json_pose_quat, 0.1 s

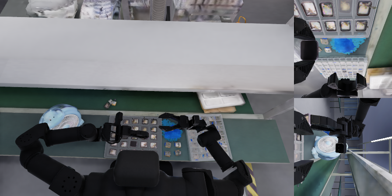R 342 -119 198, 0 100 4, 100 0 0, 55. L 261 -29 167, -1 -81 -58, 0 -58 81, 46. Camera 68 -34 1157, 41 0 -91, 3 -100 1
{"right": {"position": [0.342, -0.119, 0.198], "rotation": [0.510, -0.491, -0.491, -0.507], "gripper": 0.055}, "left": {"position": [0.261, -0.029, 0.167], "rotation": [0.457, 0.889, -0.003, -0.004], "gripper": 0.046}}

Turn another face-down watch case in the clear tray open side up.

{"right": {"position": [0.339, -0.097, 0.204], "rotation": [0.531, -0.466, -0.470, -0.530], "gripper": 0.056}, "left": {"position": [0.286, -0.012, 0.179], "rotation": [0.526, 0.851, 0.000, -0.001], "gripper": 0.038}}
